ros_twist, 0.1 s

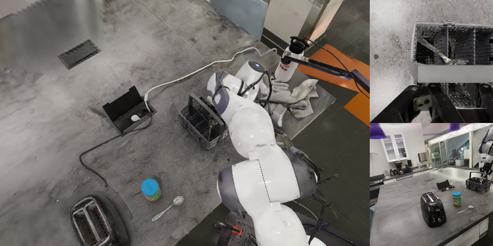R 392 -484 170, 25 24 -94, 90 -43 12, 40. Camera 274 85 1219, 20 -42 -89, -91 -42 -1

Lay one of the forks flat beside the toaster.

twist: {linear: {x: -0.001, y: 0.003, z: 0.003}, angular: {x: 0.00, y: 0.00, z: 0.00}}
gripper: {position: 0.040}
